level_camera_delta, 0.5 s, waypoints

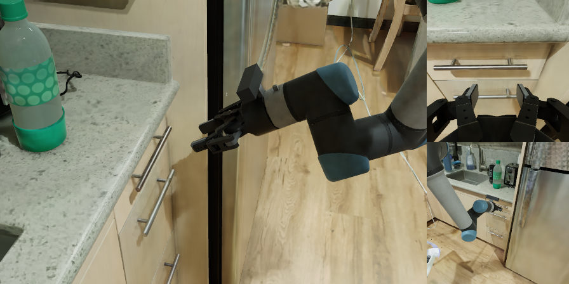R -20 561 766, -83 53 19, 22 0 98, 54. Camera 511, 0 60 80, 100 0 0

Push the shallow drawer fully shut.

R565462485500500500531
